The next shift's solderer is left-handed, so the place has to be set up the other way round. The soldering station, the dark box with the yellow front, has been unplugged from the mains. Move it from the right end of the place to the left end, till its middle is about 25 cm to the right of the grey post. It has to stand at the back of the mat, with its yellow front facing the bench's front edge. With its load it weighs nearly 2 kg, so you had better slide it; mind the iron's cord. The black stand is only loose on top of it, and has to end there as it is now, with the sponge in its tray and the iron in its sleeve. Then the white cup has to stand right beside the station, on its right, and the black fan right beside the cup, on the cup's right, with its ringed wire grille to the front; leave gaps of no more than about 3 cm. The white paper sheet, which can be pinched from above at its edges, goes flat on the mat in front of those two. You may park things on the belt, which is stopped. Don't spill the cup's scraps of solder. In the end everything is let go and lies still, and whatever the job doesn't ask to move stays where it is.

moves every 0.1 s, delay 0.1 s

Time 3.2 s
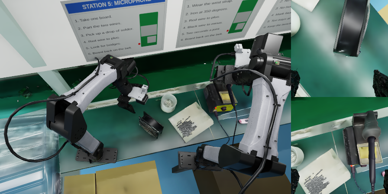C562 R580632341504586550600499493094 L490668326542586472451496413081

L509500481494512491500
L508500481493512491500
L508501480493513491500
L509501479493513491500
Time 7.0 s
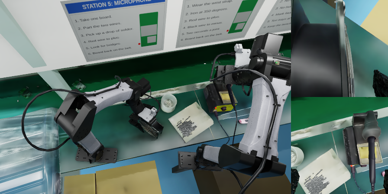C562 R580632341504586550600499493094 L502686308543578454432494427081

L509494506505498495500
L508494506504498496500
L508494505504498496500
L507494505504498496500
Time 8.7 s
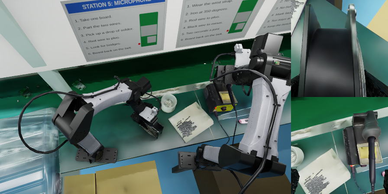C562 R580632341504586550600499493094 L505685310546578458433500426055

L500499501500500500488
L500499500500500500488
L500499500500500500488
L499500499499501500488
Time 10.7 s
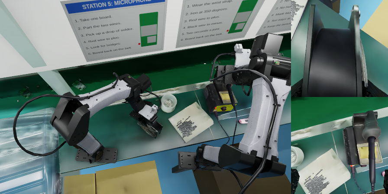C562 R580632341504586550600499493094 L503679309544579458433498426041

L502496500
L502498500
L502499499
L502499500
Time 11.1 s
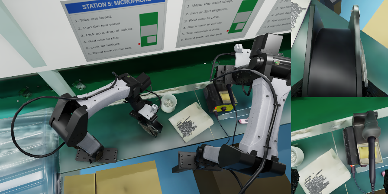C562 R580632341504586550600499493094 L504678310545579458433499426041

L502499500
hold
hold
hold
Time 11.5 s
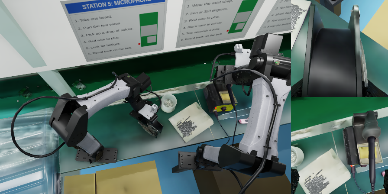C562 R580632341504586550600499493094 L504678309546578458433500426041

L496500512500492500500
L491500524500484500500
L487501534500477500500
L486502538500473500500
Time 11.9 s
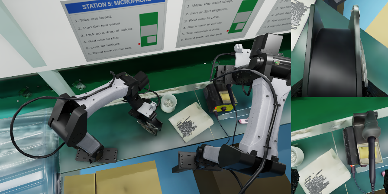C562 R580632341504586550600499493094 L502677313549578461438500421041

L486506537500472500500
L486508536499472501500
L487509537499471501500
L487508540500471501500
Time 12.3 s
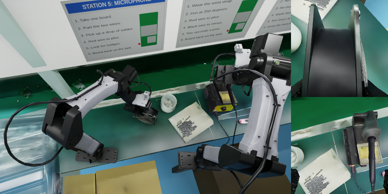C562 R580632341504586550600499493094 L498676324558578475461499408041

L487508542501471501500
L486508544502470501500
L485508546502470502500
L484508547503469503500
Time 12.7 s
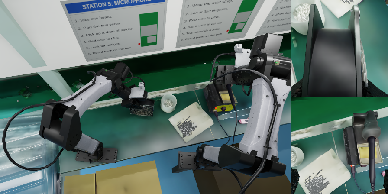C562 R580632341504586550600499493094 L494676334563577489486496401041

L483507549504469503500
L482508550504468503500
L481507552505468502500
L481506553506467502500
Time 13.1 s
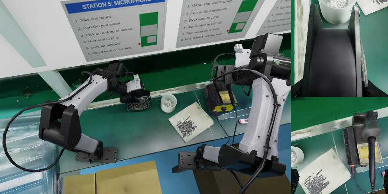C562 R580632341504586550600499493094 L489677344563578503513494401041

R489510499501501500500 L482505551507470502500
R479521497502501500500 L484504549507472503500
R472527495504502500500 L485503547507474503500
R474522496507505498500 L484503548507474503500
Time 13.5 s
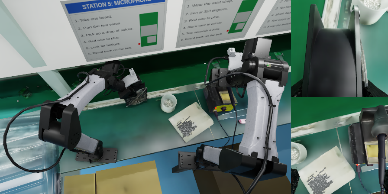C562 R574638340501588548600501496094 L486677353559579516535493407041

R477518500510507498500 L483503550508474503500
R478519503510508498500 L483503552509474503500
R479521503510508498500 L483503554509474503500
R479520504511509498500 L483502555509473503500
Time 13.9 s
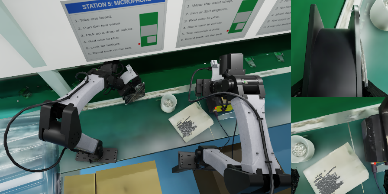C562 R563648337501587550600500497094 L482678358554581525552492415041

R480519504511509499500 L483500556510473503500
R480519504511510499500 L483497557512473503500
R480519505511510500500 L483494559513473503500
R479519505511510500500 L483492559514473503500
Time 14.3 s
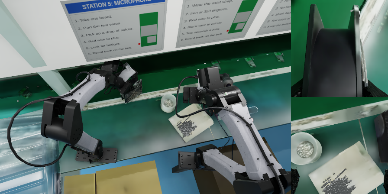C562 R553658336503585553600499496094 L480681364547583530566490425041

R479519505512510500500 L480494565514472503500
R479519505512510500500 L477497570515472503500
R479519504512510501500 L476499573515472503500
R479520505511511501500 L475501569515474503500
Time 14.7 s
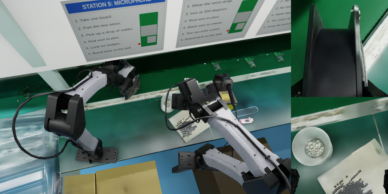C562 R543668334505583556600498495094 L477684372539584536578491438041

R479522505510510501500 L477500565516476503500
R480524505508510500500 L479499560516478503500
R488516506507509500500 L482495554517481504500
R491511506507508501500 L483498549516484504500
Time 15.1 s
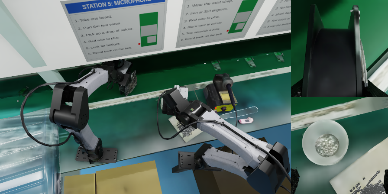C562 R534677333506580559600498492094 L474687380533585541586491449041

R493509506507507501500 L483500544515487504500
R493512503505505500500 L484502545515488505500
R494512502504504499500 L484504545516489505500
R497510502504504499500 L485505546516490505500
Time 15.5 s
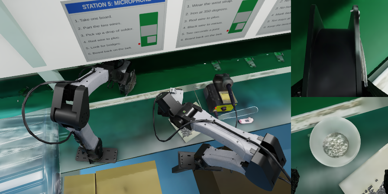C562 R530681333507579561599500489094 L473688382532585542588490453041

R498508502504504498500 L484506546516490505500
R499507502503504498500 L484507546516490506500
R500507502503504498500 L484508544516490506500
R500507502503503498500 L482508537513490507500
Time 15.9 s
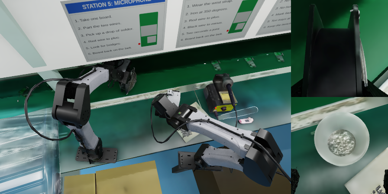C562 R527683333507578562599501488094 L473689385533583545588491453041

R501507502503503498500 L481508533511490507500
R503505502503503497500 L481507530511490507500
R504503502503503497500 L482507529510491507500
R506502502503503497500 L482507528510491507500
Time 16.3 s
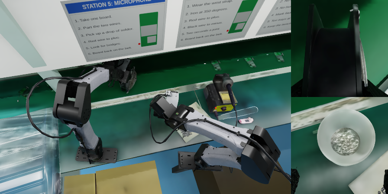C562 R526685333506578562599502488094 L473689387533582547588491453041

R506501501503502497500 L482507528510491507500
R506502501502502497500 L482507527510491507500
R507502501502502497500 L482506525509491507500
R505501501502502497500 L484505521508492507500
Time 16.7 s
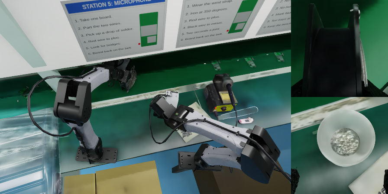C562 R526685333507578563599501487094 L473689389533581549588492453041

R504501501 L485504517507492507500
L486503515506493506500
L486503514506493506500
L487503512505493506500
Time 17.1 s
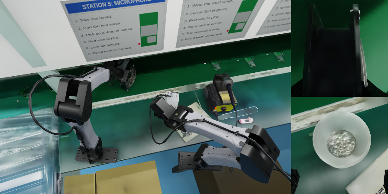C562 R527685333510576564599499485094 L472690391532580551589494454041

L487503512505493506500
L487503512505493506500
L487503512505493506500
L487503512505493506500
L487503512505493506500
L487503512505493506500
L487503512505493506500
L487503512505493506500
L487503512505493506500
L487503512505493506540
L487503512505493506540
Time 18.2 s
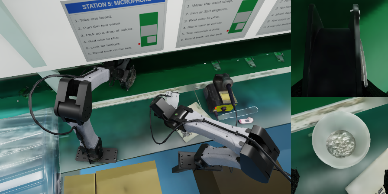C562 R527685333510576564599499485094 L472690391531580552589495455049

L490502508503495505533
L493503499500497503511
L496504495498499502505
L497504495
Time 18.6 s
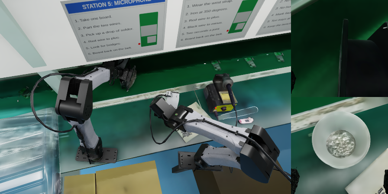C562 R527685333510576564599499485094 L470690395526578557591500459090

L497504494
L497503495
L495495489
L492487483
L490478477
L489471473
L492463473
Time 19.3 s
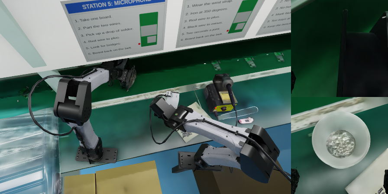C562 R527685333510576564599499485094 L467688393523579557592502461090

L495461473499503498500
R501510506 L507466465497502499494
R502520512 L517471457494500499494
R502525515 L523476455492499499493
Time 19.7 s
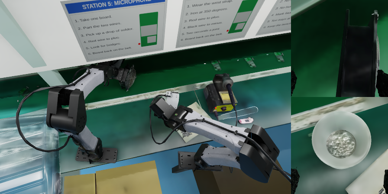C562 R528687334511576564599499485094 L463680387519579558593504464087

R499521520 L528479451490497498488
R496514524502497503500 L526481451489495498488
R495510524502497503500 L523480454490494498493
R494506518502497503500 L517480465493496497500
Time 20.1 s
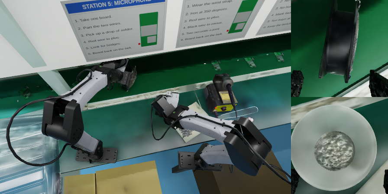C562 R530695339513577562598497483094 L469676376513584553595505468072

R494504516502496502500 L515478471495496496489
R495503514501496502500 L514476475496497496494
R497504514501497501500 L517474475497498495494
R497504512 L517473477497499495500
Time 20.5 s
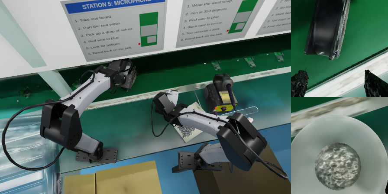C562 R530698343512577563599499483094 L471676369508587549596506473063

R496502510 L515475479498499495500
R497501509 L514476481498500495500
R497500509 L513478481498500495500
R497501509 L513477482498500495500
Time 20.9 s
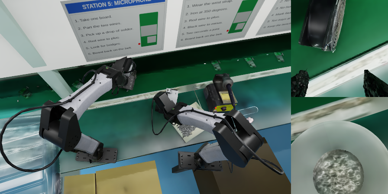C562 R530699345511577563599499484094 L473674366506588547597506476061

R497501509 L514476482498500495500
R497500508 L513477483499501494500
R497498507 L511478486499502494500
R496497506 L509480487499502494500
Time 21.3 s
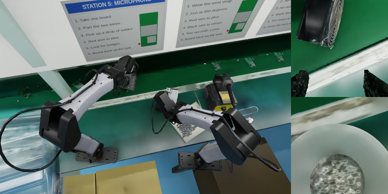C562 R530700347512577563599498484094 L475673364505589546597507478061

R496497505 L509481488499503495500
R496498504 L510481489500503495500
R496498504 L510480490500503494500
R497497504 L510483491500503494500
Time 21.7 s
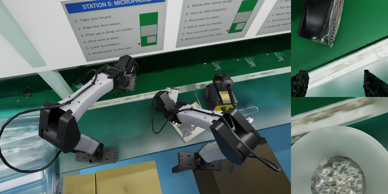C562 R530700347511577563599499485094 L475671363505589546597506478061

R498497504 L508490493499502496500
R498497503 L506499494498502497500
R497497503 L504503496497502498500
R497497502 L502503499
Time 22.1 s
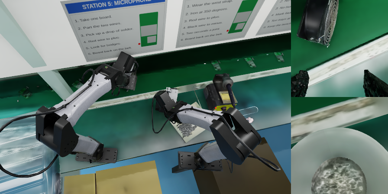C562 R530700347510577563599499486094 L476667361509588547597503477061

R498497502 L501502500
R498497502 L500501501
R498498502 L499501502
R499498501 L499501502
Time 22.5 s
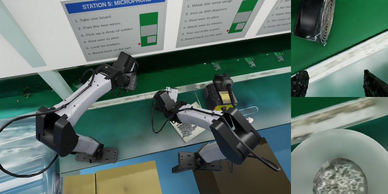C562 R530700348510577563599499486094 L477667360510588545597501476061

L499501502
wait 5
R500500500500500500494
R500500500500500500494
R500500500500500500488
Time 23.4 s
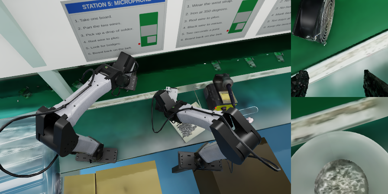C562 R530700348510577564599499486090 L477667360510588545597501476061

R500500500500500500488
R500500500500500500488
R500500500500500500488
R500500500500500500494
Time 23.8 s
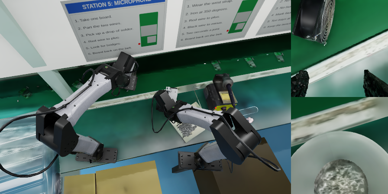C562 R530700348510577564599499486083 L477668360510589545597501476061

R500500500500500500494
R499491499500500500494
R499482497500500500504
R500474496
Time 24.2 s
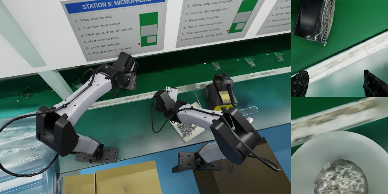C562 R529699348510577564599499486083 L477668360510589545597501476061

R502469494
R503477493
R503487493
R505496492
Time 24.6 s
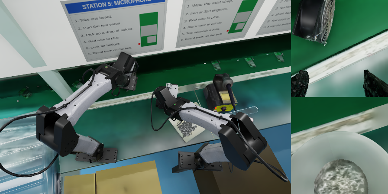C562 R528692349509576565599501486083 L477668360510589545597501476061

R504497493
R503496495
R502495496
R502495497
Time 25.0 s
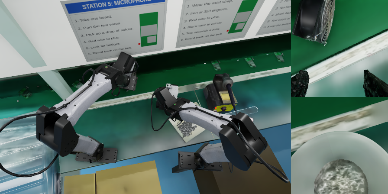C562 R529692347510577563599499486083 L477668360510589545597501476061

R501495499
R501497500
hold
hold
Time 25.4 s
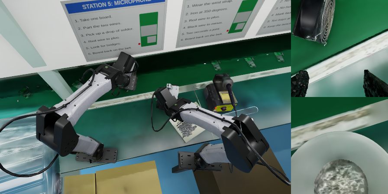C562 R529691347509577563599499486083 L477668360510589545597501476061

hold
hold
hold
hold
hold
